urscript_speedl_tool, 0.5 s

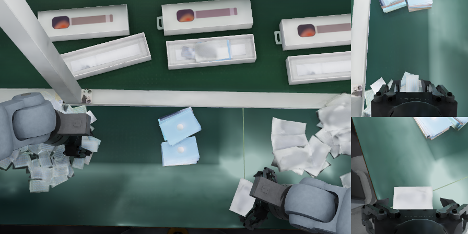R 176 1244 81, -28 95 11, 37 0 93, 103. L -214 1234 212, 23 97 0, -2 0 -100, 43. Camera 1265, 0 97 22, 100 0 0

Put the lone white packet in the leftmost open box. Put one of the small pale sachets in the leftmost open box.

speedl(in_tool([-0.003, -0.001, 0.023, 0.00, 0.00, -0.02]), a=5) # right
rq_move(68) # right
speedl(in_tool([-0.005, -0.002, 0.016, 0.01, -0.01, 0.01]), a=5) # left
rq_move(218) # left
